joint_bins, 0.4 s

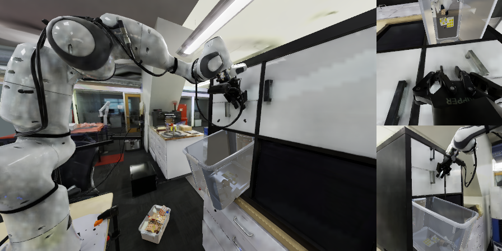R joints -9 14 5 -84 2 136 2, 780 -60 532, 61 -1 -80, 12 99 8, 43. Camera 228 -465 523, 49 86 -15, 87 -49 1

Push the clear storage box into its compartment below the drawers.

128 88 132 67 133 107 121 233
